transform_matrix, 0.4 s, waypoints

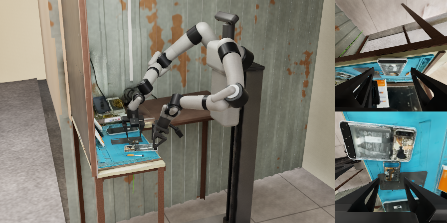R 464 -23 44, 1 7 -100, 98 -17 0, 60. L 389 75 37, 41 -10 -91, 24 97 0, 89. Camera 895 1711 816, -31 -89 -34, -94 33 0
right matrix: 0.173 0.985 0.013 0.464 0.982 -0.173 0.073 -0.023 0.074 0.000 -0.997 0.044; gripper: 0.060
left matrix: -0.879 0.240 0.412 0.389 0.218 0.971 -0.101 0.075 -0.424 0.001 -0.905 0.037; gripper: 0.089

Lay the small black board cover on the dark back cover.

right matrix: 0.185 0.983 0.016 0.466 0.979 -0.186 0.081 -0.020 0.083 0.001 -0.997 0.040
left matrix: -0.878 0.241 0.414 0.389 0.219 0.971 -0.101 0.074 -0.426 0.002 -0.905 0.033; gripper: 0.090
